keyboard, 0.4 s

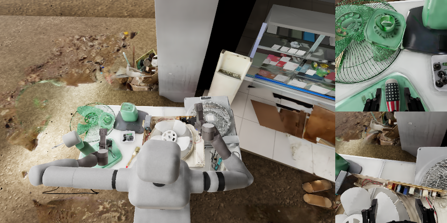R 146 1093 602, -35 64 69, 94 23 26, 70. L -438 1254 501, -19 70 69, 98 17 10, 43. Camera 1347, 1 86 51, 100 -1 0

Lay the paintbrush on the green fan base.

R> a24 f6 s2 k4 j1 L> d36 f5 w2 k12 e12 l2
